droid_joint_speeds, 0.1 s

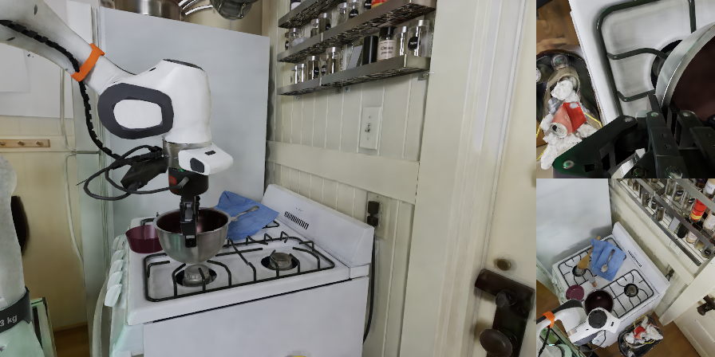R joints -6 -36 -17 -164 1 132 8, 329 -88 106, 11 17 -98, 48 85 20, 8. Camera 62 -640 340, 64 75 -16, 76 -65 4

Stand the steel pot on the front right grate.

[-0.01, -0.01, 0.01, 0.00, 0.01, -0.01, 0.01, 0.65]
